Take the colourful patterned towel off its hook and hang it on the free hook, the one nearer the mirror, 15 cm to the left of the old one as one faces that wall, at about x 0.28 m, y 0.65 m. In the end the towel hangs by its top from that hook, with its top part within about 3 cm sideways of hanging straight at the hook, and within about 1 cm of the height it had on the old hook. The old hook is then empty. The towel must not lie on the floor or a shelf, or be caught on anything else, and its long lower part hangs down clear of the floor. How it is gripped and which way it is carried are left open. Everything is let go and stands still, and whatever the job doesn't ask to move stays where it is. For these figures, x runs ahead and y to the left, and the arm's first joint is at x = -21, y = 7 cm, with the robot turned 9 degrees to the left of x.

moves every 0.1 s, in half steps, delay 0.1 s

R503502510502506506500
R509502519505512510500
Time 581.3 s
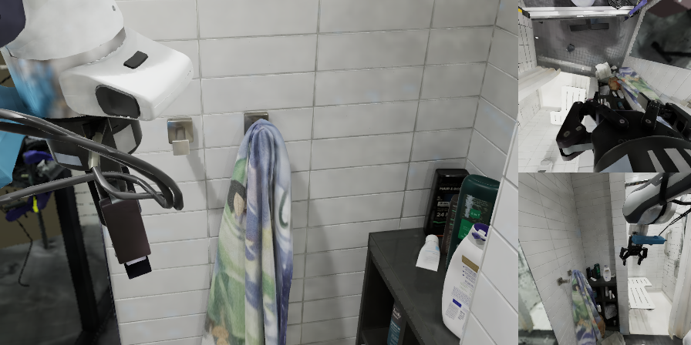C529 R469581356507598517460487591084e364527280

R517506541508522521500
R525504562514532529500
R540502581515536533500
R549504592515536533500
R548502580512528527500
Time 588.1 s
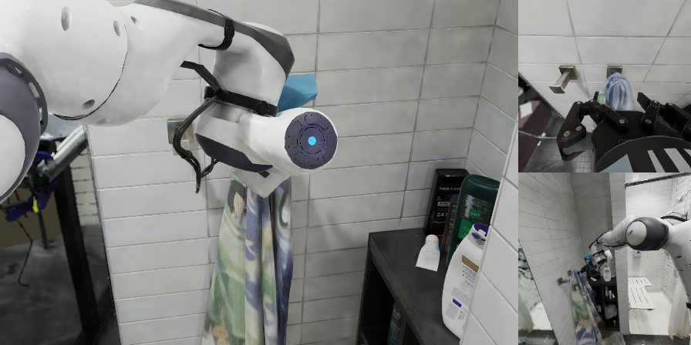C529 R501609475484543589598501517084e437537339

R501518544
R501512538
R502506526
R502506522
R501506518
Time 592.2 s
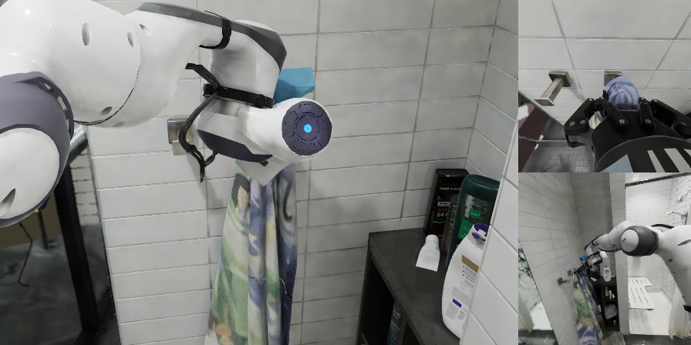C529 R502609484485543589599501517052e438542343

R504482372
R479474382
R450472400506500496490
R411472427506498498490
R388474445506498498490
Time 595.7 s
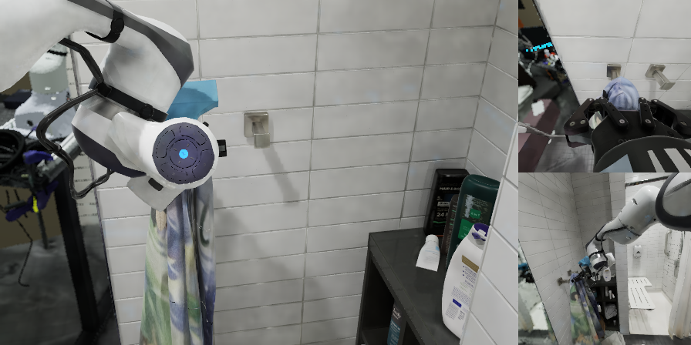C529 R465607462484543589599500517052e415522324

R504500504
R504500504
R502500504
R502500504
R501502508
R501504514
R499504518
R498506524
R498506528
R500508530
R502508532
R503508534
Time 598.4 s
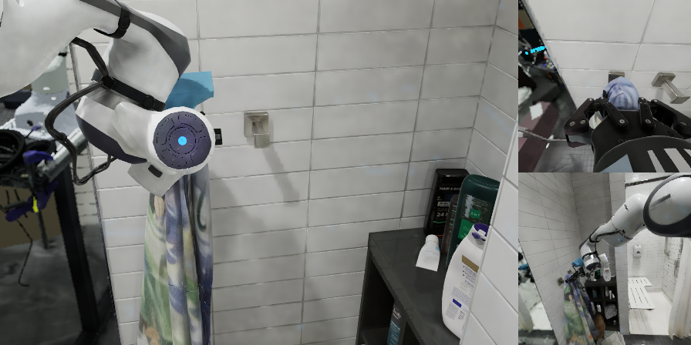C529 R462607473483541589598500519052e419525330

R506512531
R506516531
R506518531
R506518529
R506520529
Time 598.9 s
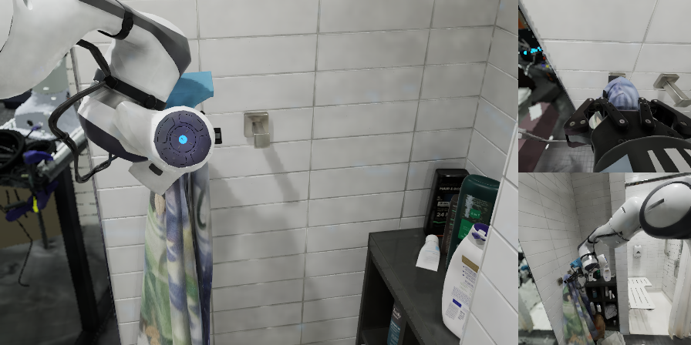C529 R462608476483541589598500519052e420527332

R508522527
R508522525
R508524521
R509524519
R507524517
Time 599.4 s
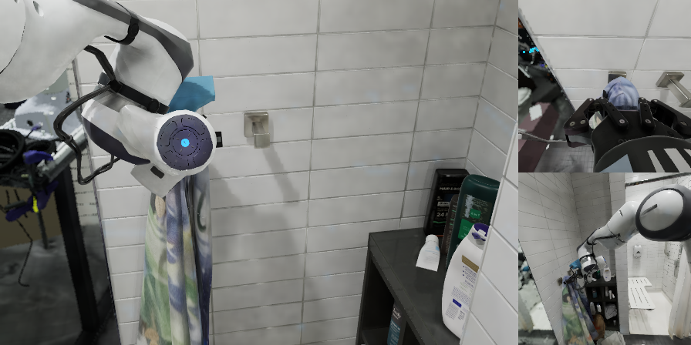C529 R462611478483542589598501519052e421528334

R507524517
R507524515
R507524515
R507520515
R507516515
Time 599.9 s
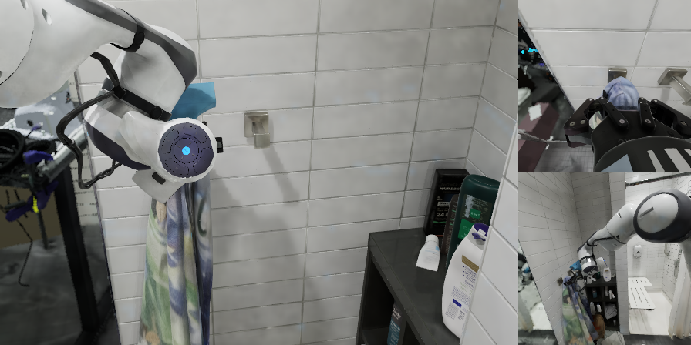C529 R462613478483542589598501518052e422529335

R507512515
R507510513
R505510512
R505510512
R505510512
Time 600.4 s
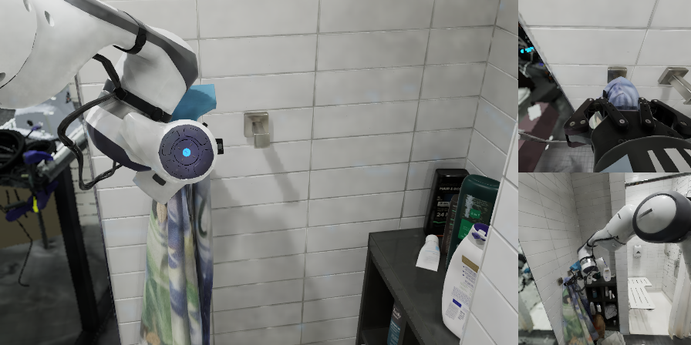C529 R463614478483542589598501518052e423529336

R503510510
R502508506
R502506502
hold
R498504498
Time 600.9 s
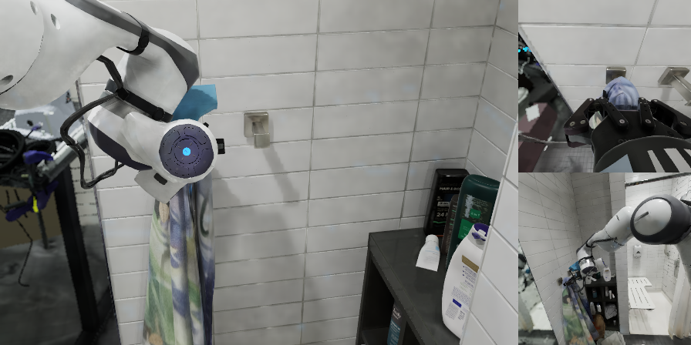C529 R463615480484542589598501517052e424530337

R498502496
R498502496
R498502496
R498502496
R498502496
R498502496
R498502496
R498502496
R498502496
R498502496
R498502496
R498502496
R498502496
R498502496
R498502496
R498502496
R498502496
R498502496
R498502496500500500532
R498502496500500500532
R498502496500500500532
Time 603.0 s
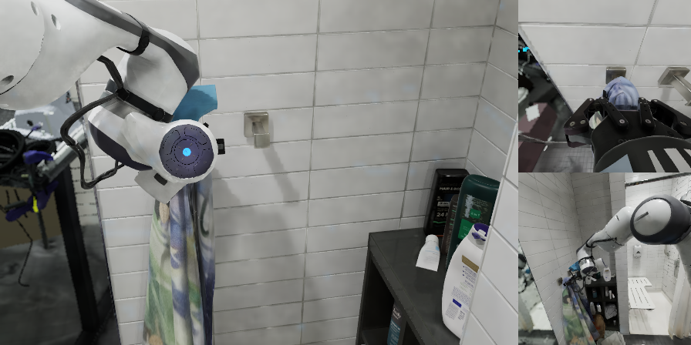C529 R463615480484542589598501517055e424530337

R500500498500500500526
R502490502502500500514
R506484506
R506482506
R506484506
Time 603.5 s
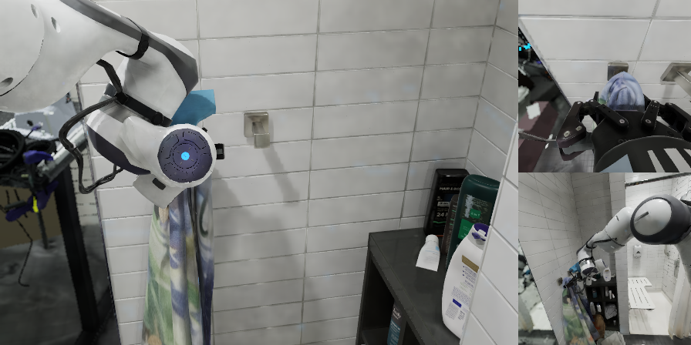C529 R462617479484543589598501518084e423530337

R506488506
R504494504
R504498504
hold
hold
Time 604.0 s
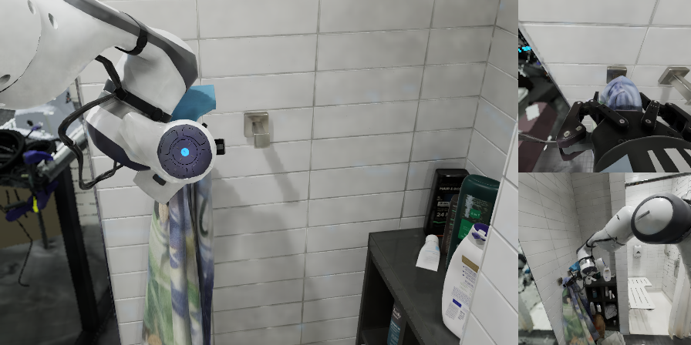C529 R463615479484542589598500517084e423530337

R503498490
R506492476
R508480450
R509470431
R504472428
R496472425
R491476431
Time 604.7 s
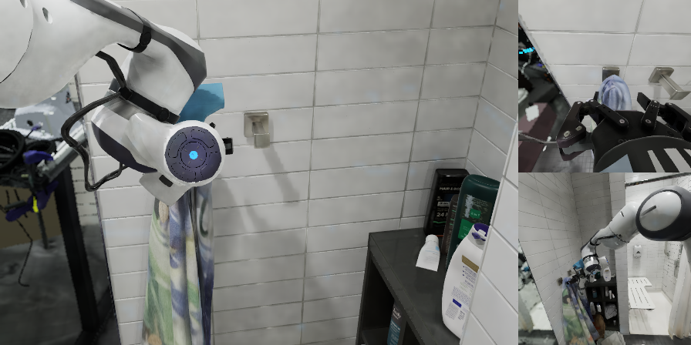C529 R467611474485541590599500517084e422527333

R487482437
R488486443
R488492449494498502500
R489494457494498502500
R489498461494498502500
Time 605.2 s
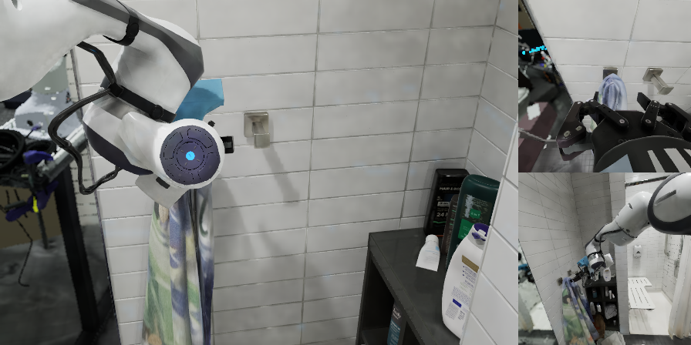C529 R468607466486540590599499516084e418524327

R489498463494496502500
R491498463494496504500
R491498463494496504500
R490500467494496502500
R488502473494496502500
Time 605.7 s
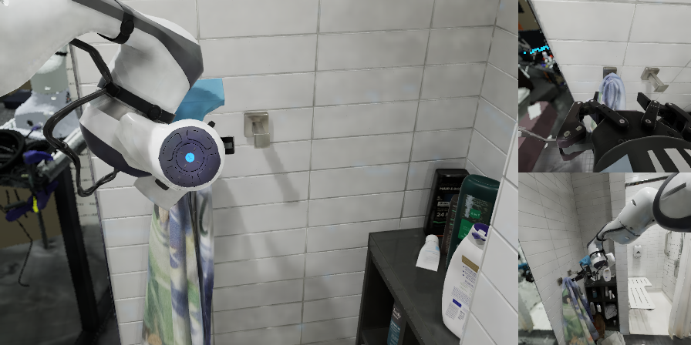C529 R468605463486540591599499516084e416522325

R486504479494496502500
R485506481494496502500
R487506483492496501500
R487506483492496501500
R489504485494498502500
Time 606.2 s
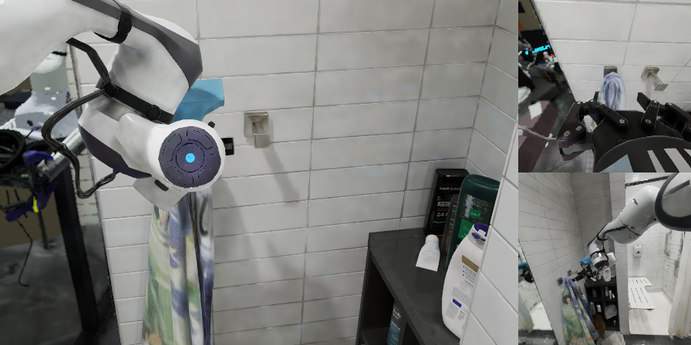C529 R468605461485541590599499517084e415522324

R493500487
R495500492
R498500496
hold
hold
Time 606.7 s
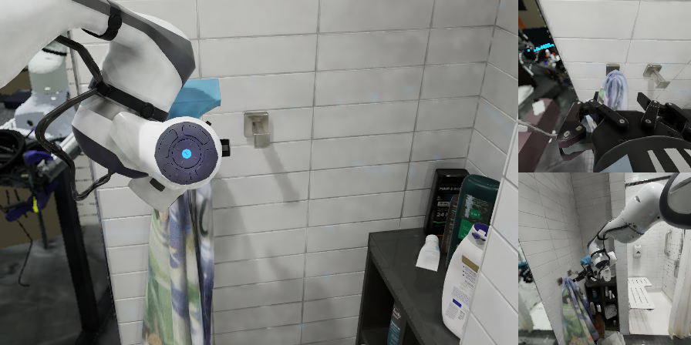C529 R466605459484543589598500517084e414521322

R502502504
R502502504
R502502504
R502502504
R502502504
R502502504
R502502504
R502502504
R502502504
R502502504
R502502504
R502502504
R502502504
R502500504
R502500504
R502498504
R502498504
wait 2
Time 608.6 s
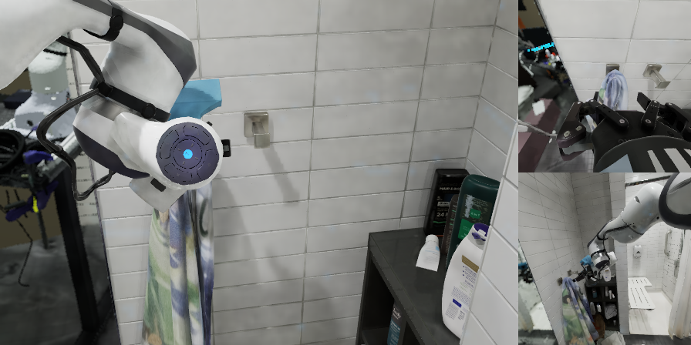C529 R467606459484543589598501517084e414521323

hold
hold
hold
hold
hold
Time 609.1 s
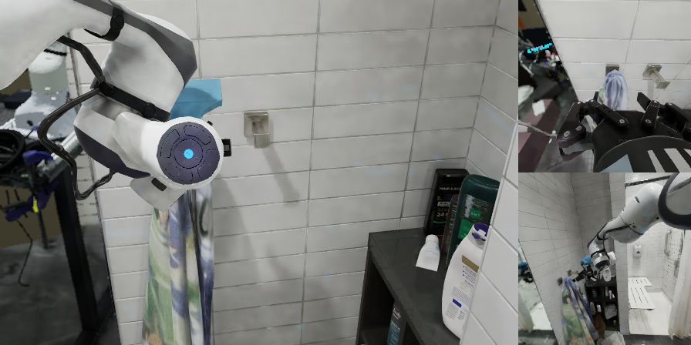C529 R467605460484542589598501517084e414521323

hold
hold
hold
hold
hold
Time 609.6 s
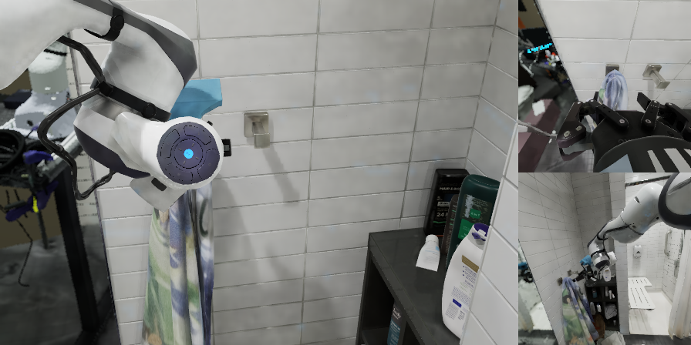C529 R467605460484542589598501517084e414521323

hold
hold
hold
hold
hold
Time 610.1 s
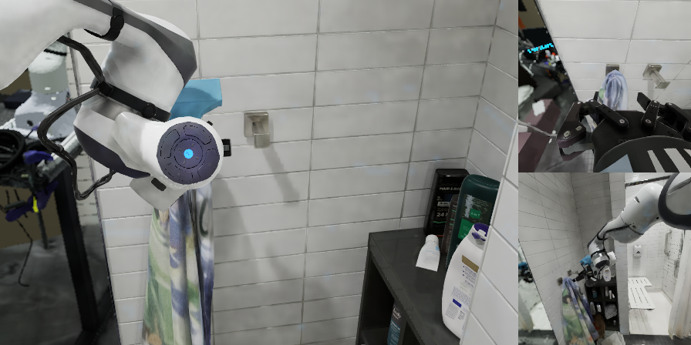C529 R467605460484542589598501517084e414521323

done
